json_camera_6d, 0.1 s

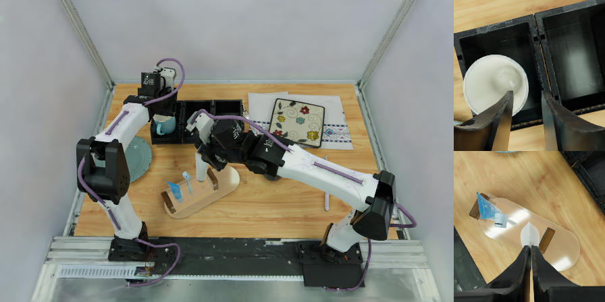R -63 17 782, -69 -5 72, 50 -75 44, 0. L -210 -159 1019, 17 -26 95, 97 19 -12, 30. Camera 952, -1 -50 -86
{"right": {"position": [-0.063, 0.017, 0.782], "rotation": [-0.514, -0.665, -0.542, 0.505, -0.745, 0.436], "gripper": 0.000}, "left": {"position": [-0.210, -0.159, 1.019], "rotation": [0.151, -0.945, -0.290, 0.974, 0.193, -0.122], "gripper": 0.030}}

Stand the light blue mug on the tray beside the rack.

{"right": {"position": [-0.063, 0.017, 0.781], "rotation": [-0.510, -0.664, -0.547, 0.507, -0.746, 0.432], "gripper": 0.000}, "left": {"position": [-0.210, -0.156, 1.021], "rotation": [0.152, -0.947, -0.283, 0.973, 0.194, -0.128], "gripper": 0.030}}
